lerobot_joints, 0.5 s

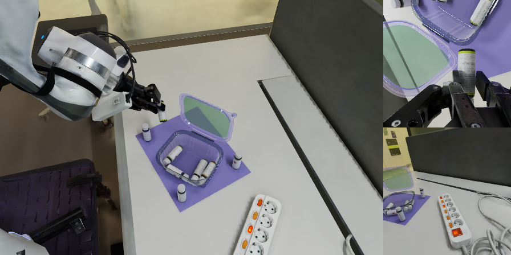R joints 22 7 26 -143 -89 149 57, 392 344 166, 64 -4 -77, -71 35 -61, 23. Camera 358 -225 779, 15 60 -78, 97 -24 0
{"j1.pos": 22.1, "j2.pos": 7.1, "j3.pos": 25.6, "j4.pos": -143.2, "j5.pos": -88.5, "j6.pos": 148.8, "j7.pos": 56.7, "grip.pos": 28}

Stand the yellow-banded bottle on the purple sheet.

{"j1.pos": 26.6, "j2.pos": 15.7, "j3.pos": 26.6, "j4.pos": -134.5, "j5.pos": -90.3, "j6.pos": 139.1, "j7.pos": 87.3, "grip.pos": 0}
